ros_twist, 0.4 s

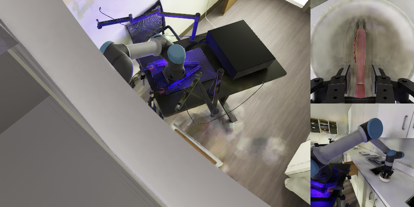R 615 84 257, 0 -1 -100, 100 2 0, 28. Camera 447 748 1608, -16 -40 -90, -93 37 0

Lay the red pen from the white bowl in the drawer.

twist: {linear: {x: 0.000, y: -0.001, z: -0.002}, angular: {x: 0.01, y: 0.01, z: 0.01}}
gripper: {position: 0.000}
